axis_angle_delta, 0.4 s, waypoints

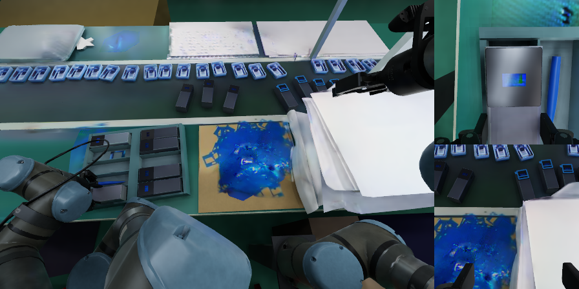R 378 -343 427, 50 1 -87, 3 -100 1, 88. L 240 424 70, 8 0 -100, 99 11 8, 55. Camera 72 -1 750, 47 -3 -88, -4 -100 1

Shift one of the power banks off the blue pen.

left position: 0.2 0.1 -1.4; rotation: -0.04 1.00 0.02 3.1; gripper: 4.5
